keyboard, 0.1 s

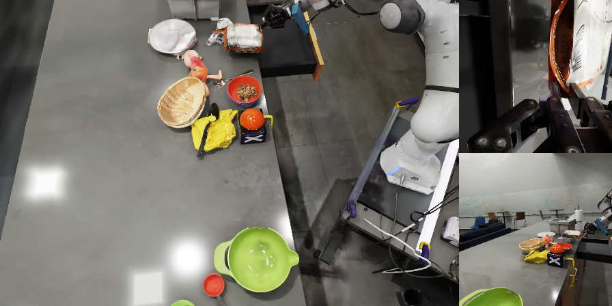R 137 939 1101, -83 54 -10, -54 -84 -7, 13. Camera 1033, 0 89 45, 100 0 0

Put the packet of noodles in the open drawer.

> d13 w5 e4 x13
